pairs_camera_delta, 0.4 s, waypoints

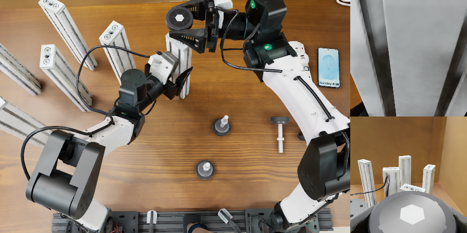R 1 -202 631, -100 -8 4, 9 -95 30, 57. L 16 -147 818, 66 -64 40, 74 63 -22, 61. Camera 911, -2 -31 -95

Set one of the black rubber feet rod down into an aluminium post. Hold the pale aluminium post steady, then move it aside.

R: position x=+12 y=-14 z=+13 rotation rx=-1.1 ry=+10.8 rz=+32.7 grip=-13 | L: position x=+0 y=+0 z=+1 rotation rx=-0.4 ry=+0.1 rz=+0.0 grip=-17
